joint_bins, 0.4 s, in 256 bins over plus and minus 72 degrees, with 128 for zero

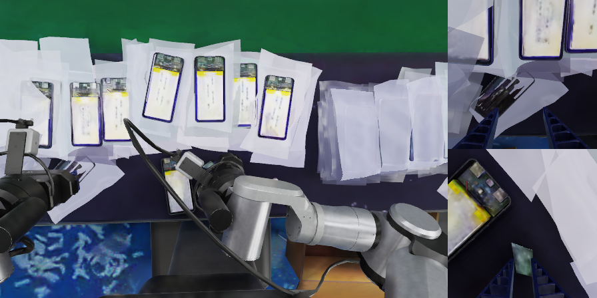R joints -24 -30 66 -123 -18 86 -67, 177 -25 30, 16 24 -96, 83 -56 0, 21. L joints -37 94 -68 -148 45 63 11, 190 280 136, 18 0 -98, 0 -100 0, 51. Camera 290 -15 839, -8 -5 -100, -2 -100 5

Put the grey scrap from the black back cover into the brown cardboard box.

130 117 126 120 122 127 125 0 128 128 128 128 128 128 128 127
